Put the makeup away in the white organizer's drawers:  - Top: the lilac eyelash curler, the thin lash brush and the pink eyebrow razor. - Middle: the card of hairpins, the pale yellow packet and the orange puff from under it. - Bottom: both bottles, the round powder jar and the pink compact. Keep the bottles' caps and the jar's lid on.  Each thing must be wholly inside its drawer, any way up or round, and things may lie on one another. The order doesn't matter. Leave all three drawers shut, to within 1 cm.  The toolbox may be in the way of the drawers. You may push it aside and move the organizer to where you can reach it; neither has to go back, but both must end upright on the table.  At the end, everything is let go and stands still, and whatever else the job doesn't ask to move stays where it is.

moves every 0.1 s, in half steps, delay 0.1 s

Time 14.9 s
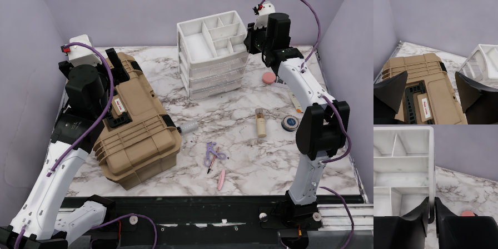C560 R554678441471537588595500531009 L442643383483506598597483518088

R539484534509514501491
R539486534509514501491
R541488533509514501491
R543490532509516501491
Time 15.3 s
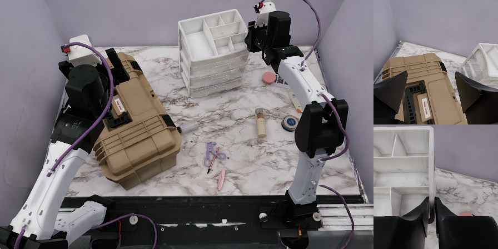C560 R555678444472537589595500530009 L442643383483506598597483518088

R543492532509516501491
R543492529509516501491
R540492527509514501491
R539492524509514501491
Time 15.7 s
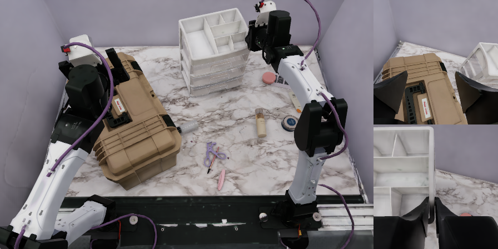C560 R556678444472537589595500530009 L442643383483506598597483518088

R539492524509514501491
R539492524509514501491
R539492524509514501491
R537492523509514501491
R534492518506512502491
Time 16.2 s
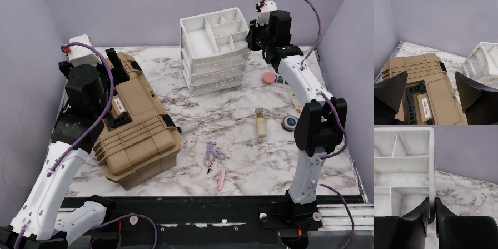C560 R557678446473535590596500529009 L442643383483506598597483518088

R529492515504510501492
R522492510504508501492
R511492505
R502494501
